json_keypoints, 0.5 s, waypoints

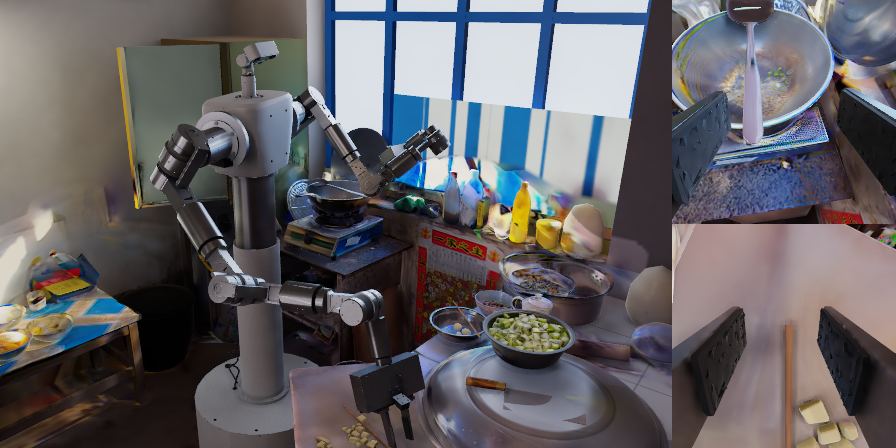R 665 -598 71, 31 -23 -92, -60 -80 -1, 41. L 261 635 361, -69 38 -62, 47 88 0, 62. Camera 904 -1674 986, -32 88 -34, 94 34 0
{"right": {"points": [628.2, -571.1, 181.7, 683.6, -574.0, 71.1, 647.0, -622.4, 70.7]}, "left": {"points": [343.9, 590.2, 435.5, 280.4, 671.3, 361.5, 241.6, 599.1, 361.1]}}

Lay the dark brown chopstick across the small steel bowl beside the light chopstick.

{"right": {"points": [624.5, -576.7, 153.0, 679.3, -579.5, 42.2, 643.4, -627.2, 41.8]}, "left": {"points": [340.7, 590.0, 431.7, 276.3, 670.5, 357.8, 238.1, 598.3, 357.7]}}
